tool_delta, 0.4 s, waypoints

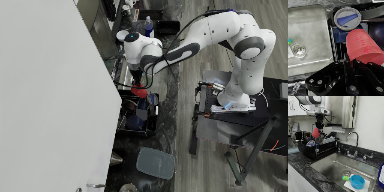R -122 890 543, -4 99 -10, -27 -11 -96, 7. Camera 1324, -9 88 46, 100 10 0

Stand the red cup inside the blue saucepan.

R491332522508487522493
